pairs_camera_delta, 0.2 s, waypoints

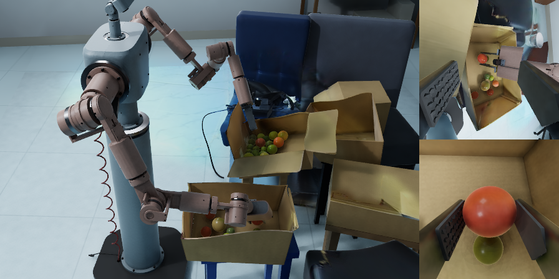R 187 317 1858, 27 38 88, 96 -9 -26, 50. L 169 -52 1844, 27 96 -7, -14 -3 -99, 61. Camera 1400, 0 -83 -56

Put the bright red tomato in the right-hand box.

R: grip=-2 | L: position x=-1 y=+0 z=-2 rotation rx=-0.1 ry=+0.6 rz=-0.2 grip=+1
